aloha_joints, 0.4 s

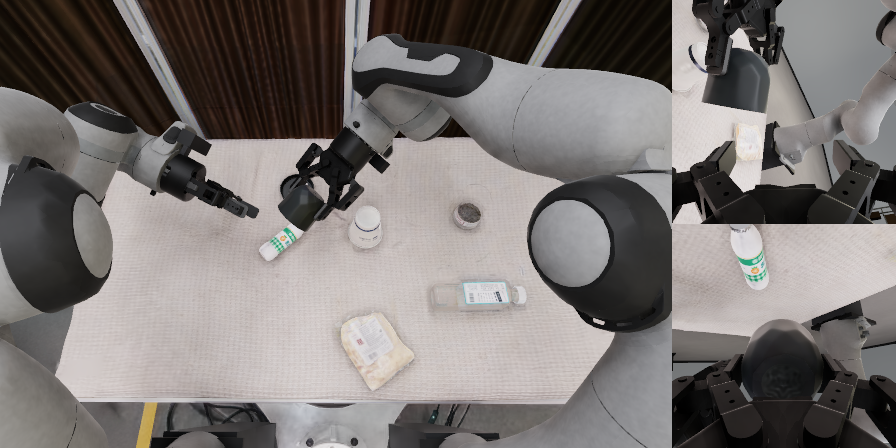R joints -17 37 34 -103 34 100 8, 472 48 178, -60 64 -48, -76 -64 8, 67. L joints 4 26 11 -116 -53 73 40, 431 149 215, -42 -89 -18, -41 1 91, 85. Camera 110 -4 879, 41 0 -91, 0 -100 1
[0.074, 0.451, 0.198, -2.031, -0.933, 1.270, 0.701, 1.00, -0.296, 0.640, 0.600, -1.801, 0.589, 1.747, 0.145, 0.78]

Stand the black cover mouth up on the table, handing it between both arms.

[0.123, 0.622, 0.158, -1.953, -1.078, 1.155, 0.619, 1.00, -0.361, 0.716, 0.649, -1.771, 0.658, 1.599, 0.042, 0.31]
